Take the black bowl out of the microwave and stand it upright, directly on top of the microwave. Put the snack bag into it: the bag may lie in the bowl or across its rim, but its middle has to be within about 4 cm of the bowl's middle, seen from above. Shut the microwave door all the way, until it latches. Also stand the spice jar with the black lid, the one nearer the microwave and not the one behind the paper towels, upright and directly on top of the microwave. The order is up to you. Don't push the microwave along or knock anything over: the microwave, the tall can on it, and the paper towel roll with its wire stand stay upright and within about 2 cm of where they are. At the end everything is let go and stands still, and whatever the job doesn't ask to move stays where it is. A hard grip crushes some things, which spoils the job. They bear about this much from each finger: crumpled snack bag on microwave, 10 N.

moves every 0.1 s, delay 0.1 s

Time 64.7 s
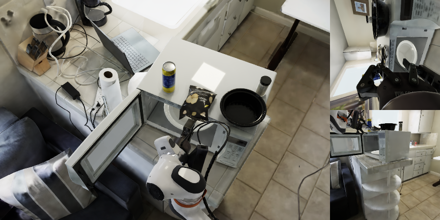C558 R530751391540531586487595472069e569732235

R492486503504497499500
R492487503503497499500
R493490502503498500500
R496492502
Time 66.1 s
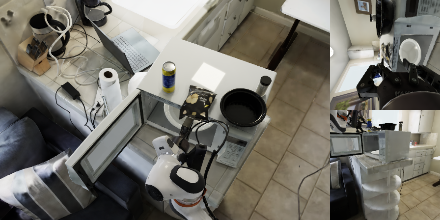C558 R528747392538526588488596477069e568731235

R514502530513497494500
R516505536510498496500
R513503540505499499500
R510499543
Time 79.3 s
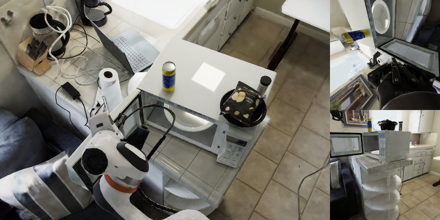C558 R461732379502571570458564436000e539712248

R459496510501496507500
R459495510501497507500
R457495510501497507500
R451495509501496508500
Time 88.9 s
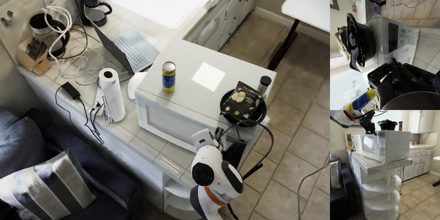C558 R556764385529565570473576441000e576741228

R503497504
R503497504
R503497504
R503497504
R503497504
R503497504
R503497504
R503497504
R503497504
R497492491
R491486479
R485481466
R484482464
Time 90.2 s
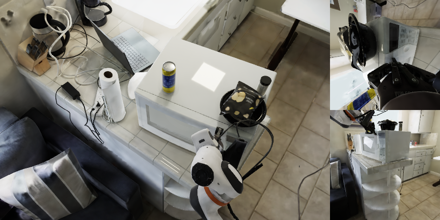C558 R555761385529564571474577442000e576741227

R478479451498500500540
R474475443497501501540
R473470442496501501540
R475469444497501501540
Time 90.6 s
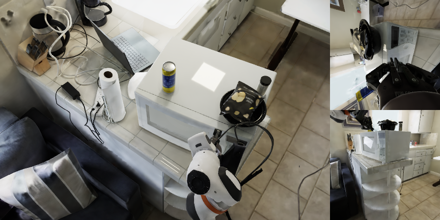C558 R551751377530562573475579444015e574739221

R482484456496500501540
R488498467496500502540
R492509475496499502540
R493513479496499502540
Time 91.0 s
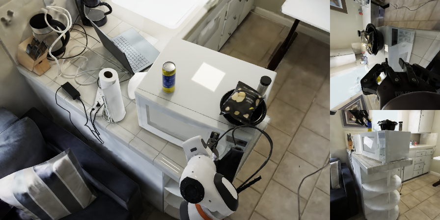C558 R548742369531561573475579444049e572737216

R493512479496499502534
R493512480496499502526
R494509482497500502517
R496505486499500501509
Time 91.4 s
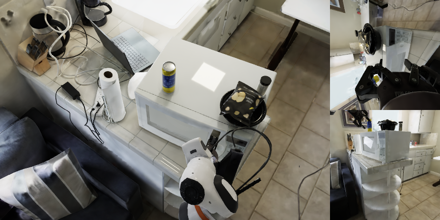C558 R547744367530564571474577442082e573738215

R498502492
R499501497
hold
R500499503
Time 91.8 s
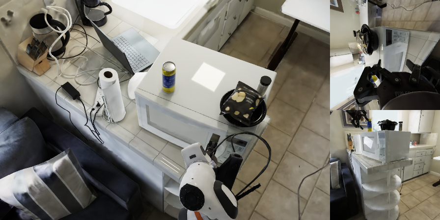C558 R546746364529564571474577441087e574739213

R500499503
R500499503
R500499503
R500499503
R500499503
R500499503
R500499503
R500499503
R501499503
R501499503
R501499502
hold
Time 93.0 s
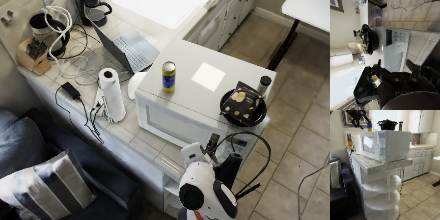C558 R546745364530564571474577441087e573739213

hold
hold
hold
hold
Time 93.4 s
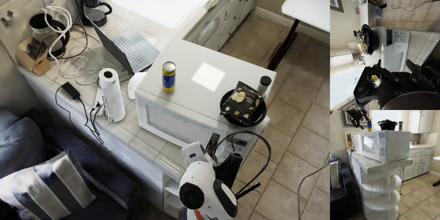C558 R546745364530564571474577441087e573739213

hold
hold
hold
hold
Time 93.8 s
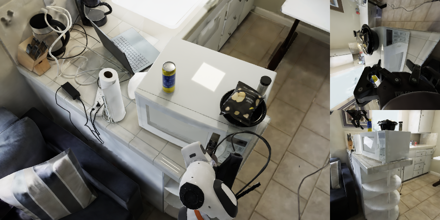C558 R546745364530564571474577441087e573739213

done
